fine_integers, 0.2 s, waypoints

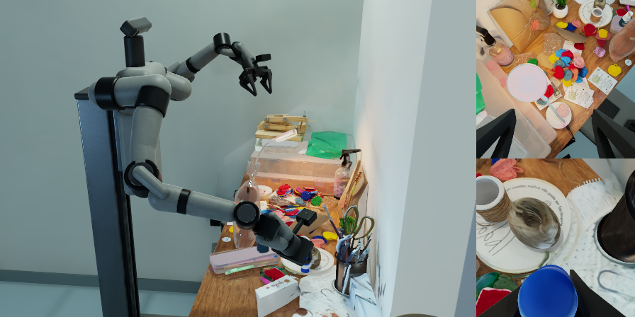R 521 -309 83, 43 56 -71, 79 -62 0, 27. L 368 290 414, 44 -52 -73, -77 -64 0, 67. Camera 452 -1473 794, -9 93 -34, 100 10 0
52076,-30863,8254,-23631,-11518,-9729,2658,36839,29045,41377,24215,-11297,9503,6673

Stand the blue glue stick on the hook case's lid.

51391,-30776,8597,-23596,-11557,-9708,2097,36826,29041,41350,24211,-11297,9494,6684
